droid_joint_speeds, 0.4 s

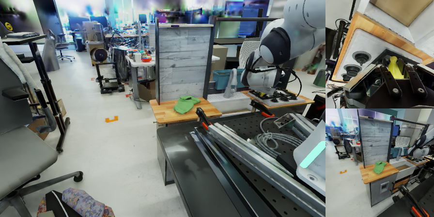R joints -16 96 -33 -49 38 168 18, 671 -501 46, 31 -45 -83, 85 53 3, 30. Camera -139 415 497, 85 -22 -49, -25 -97 0

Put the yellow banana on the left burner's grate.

[0.00, 0.00, 0.00, 0.01, -0.02, 0.00, 0.02, 0.65]
